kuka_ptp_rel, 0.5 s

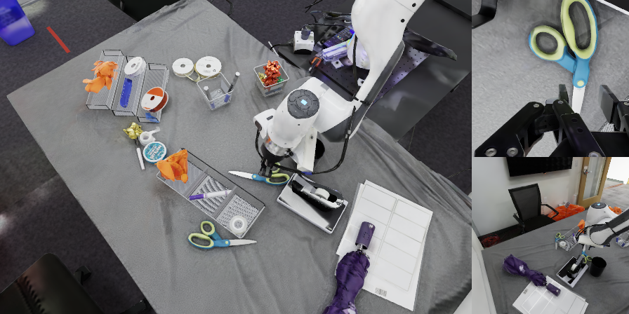R joints 32 36 -23 -114 7 152 62, 622 88 76, 11 -13 -99, 82 57 1, 39. Camera 955 340 950, -30 -34 -89, -75 66 0

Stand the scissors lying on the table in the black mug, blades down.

PTP_REL {A1 0.06, A2 0.05, A3 0.05, A4 0.16, A5 0.00, A6 -0.19, A7 0.02}
GRIP(37.9)
